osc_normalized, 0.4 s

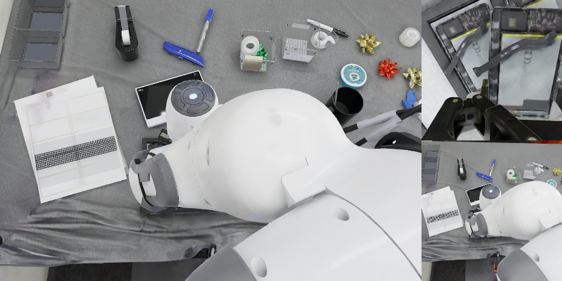R 412 180 77, 2 2 -100, 39 92 2, 76. Camera 154 182 899, 35 -7 -93, -1 -100 7

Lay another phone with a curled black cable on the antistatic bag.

[0.037, 0.365, -0.002, -0.003, -0.006, -0.250, 0.18]
